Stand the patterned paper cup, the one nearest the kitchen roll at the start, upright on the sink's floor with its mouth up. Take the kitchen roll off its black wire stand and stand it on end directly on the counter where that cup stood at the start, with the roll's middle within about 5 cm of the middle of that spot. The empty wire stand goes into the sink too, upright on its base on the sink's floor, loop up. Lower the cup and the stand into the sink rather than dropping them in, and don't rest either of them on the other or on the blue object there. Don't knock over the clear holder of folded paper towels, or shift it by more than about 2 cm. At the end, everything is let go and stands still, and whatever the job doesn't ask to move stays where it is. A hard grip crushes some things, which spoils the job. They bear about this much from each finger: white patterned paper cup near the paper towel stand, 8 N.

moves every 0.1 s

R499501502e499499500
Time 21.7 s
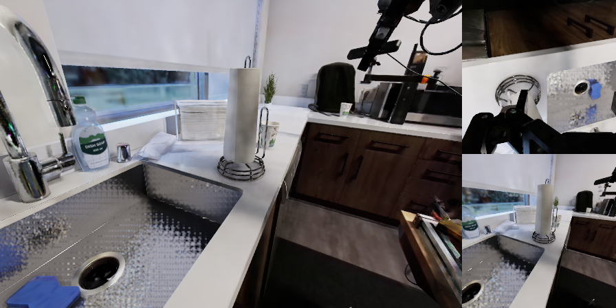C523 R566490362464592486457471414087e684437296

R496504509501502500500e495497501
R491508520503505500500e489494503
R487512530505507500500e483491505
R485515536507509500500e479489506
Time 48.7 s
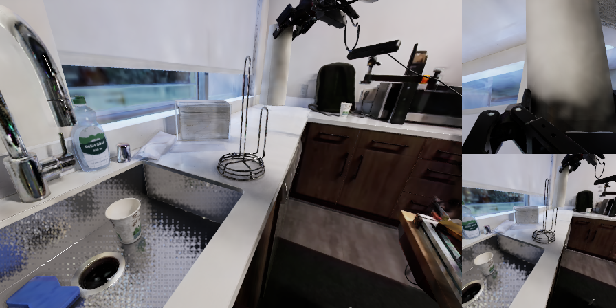C523 R538467452453564561420498440080e638428320

R500534501
R499534500
R500533500
R500534500
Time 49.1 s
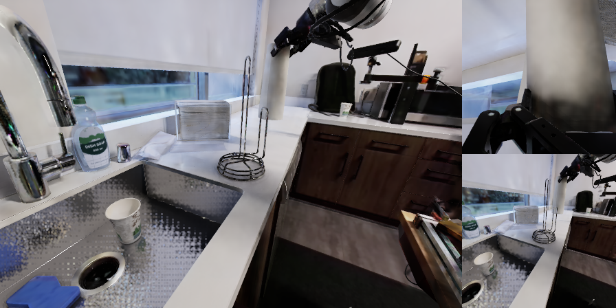C523 R538481452453564561420498440080e636428322

R500534500
R499534500
R499533500
R499533500
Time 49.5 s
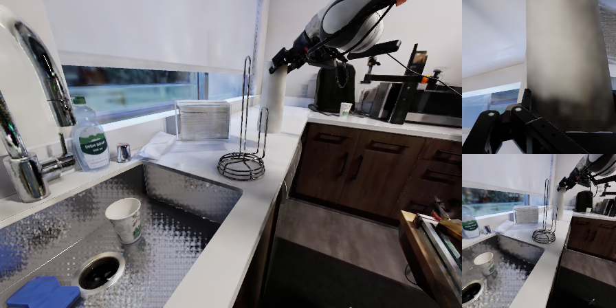C523 R538496452453564561420498440080e633429325

R500531501
R499526500
R499520500
R499510499
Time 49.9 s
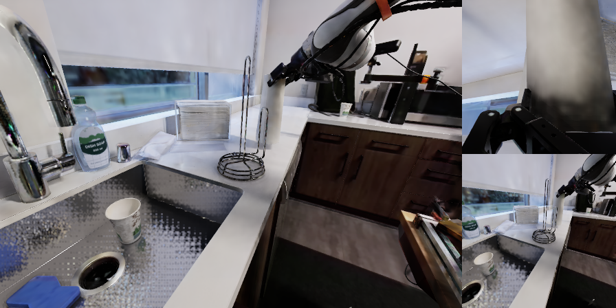C523 R538506452453564561420498440080e629431328

R500509500
R500509500
R500512500
R499509501
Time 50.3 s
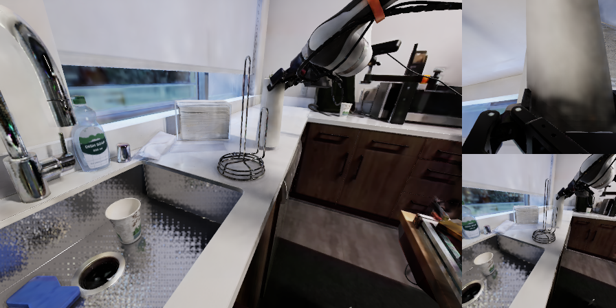C523 R538510452453564561420498440080e627431329

R499507500
R499507500
R500508500
R500508501
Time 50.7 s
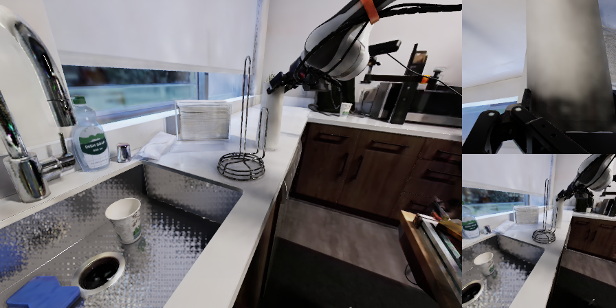C523 R538513452453563561420498440080e626432330

R500504500
R499503500
R499503500
R499503500
R499503500
R499503500
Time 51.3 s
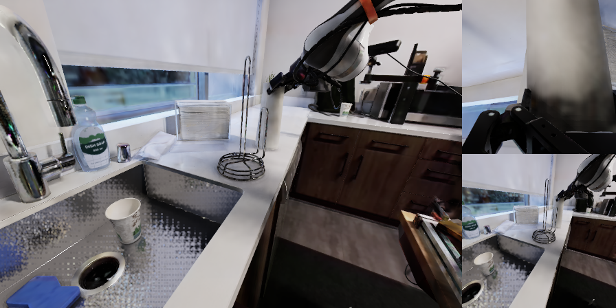C523 R538513452452563561420498440080e626432331

R499503500
R500503499
R500503499
R500503499500500500514
R500503499500500500507
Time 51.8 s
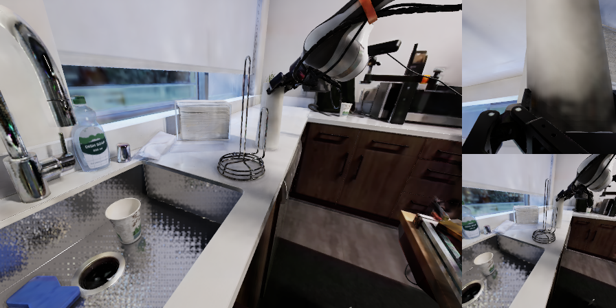C523 R538513452452563561420498440083e626432331

R500503499500500500507
R500500499
R505491494
R509485488
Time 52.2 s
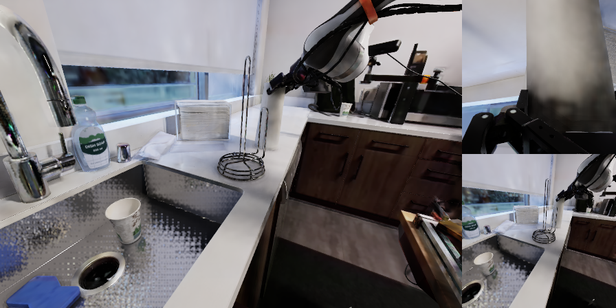C523 R539512451452563561420498440087e628432329

R518475476
R523471468
R518469462498501498500
R509470461497502498500
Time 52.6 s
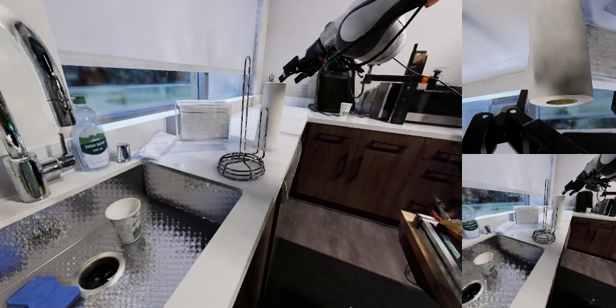C523 R546500438453564561420498441087e638427315

R495476467496502497500
R489483473496502496500
R483487477495503496500
R483486477495503496500
